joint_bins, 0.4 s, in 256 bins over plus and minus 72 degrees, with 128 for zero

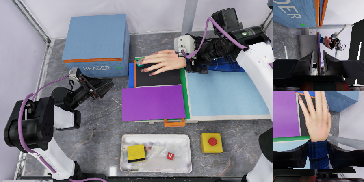R joints 17 109 107 -58 -36 -73, 418 -100 218, 21 69 -70, 94 4 33, 64. L joints 9 109 28 82 54 -90, 370 204 138, 71 -70 0, -1 0 100, 31. Camera -4 4 835, 43 11 -89, 6 -99 -10

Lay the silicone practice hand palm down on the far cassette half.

128 126 118 139 128 128 156 128 128 128 128 128 128 100
